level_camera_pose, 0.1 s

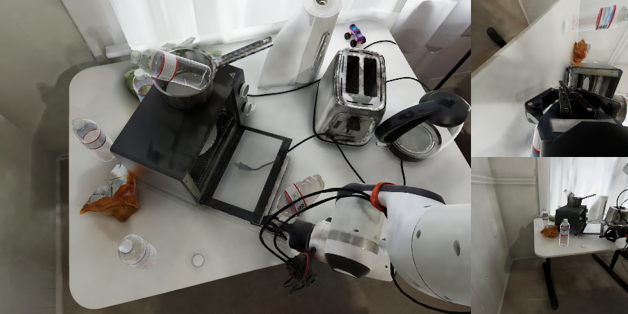R 53 821 177, -81 47 36, -43 -88 19, 0. Camera 856, 0 91 41, 100 0 0
R513705294419547536457412519000

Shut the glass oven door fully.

R514705294420547536457412519000
